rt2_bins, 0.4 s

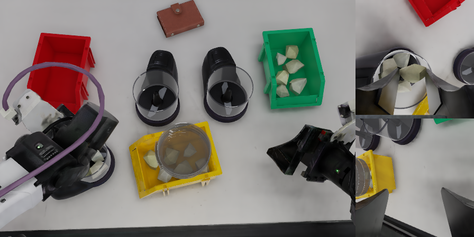R 218 -212 105, 70 44 -56, 6 -82 -56, 85. L 242 218 120, 58 34 -74, 70 -68 22, 41. Camera -1 13 868, 36 0 -93, -1 -100 0

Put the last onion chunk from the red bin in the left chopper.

0 128 128 128 128 128 128 0 130 127 122 133 135 129 140
